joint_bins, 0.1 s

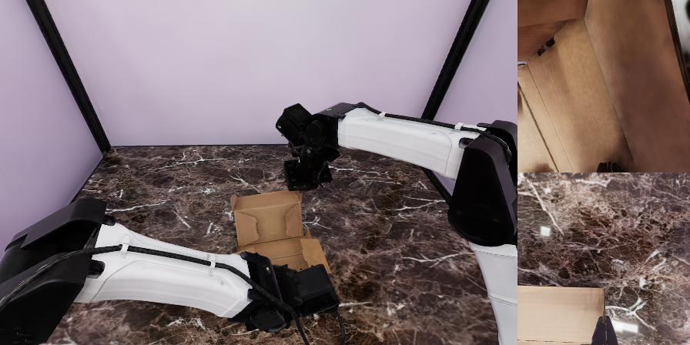R joints 43 127 114 -60 8 28, 407 -100 102, 32 8 -94, 17 -99 -3, 0. L joints -77 127 87 -33 -34 31, 194 -36 14, 59 -12 -80, -77 19 -61, 0. Camera -87 1 580, 76 0 -65, 0 -100 -1

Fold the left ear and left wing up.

128 128 128 128 128 128 0 128 128 128 128 128 128 0
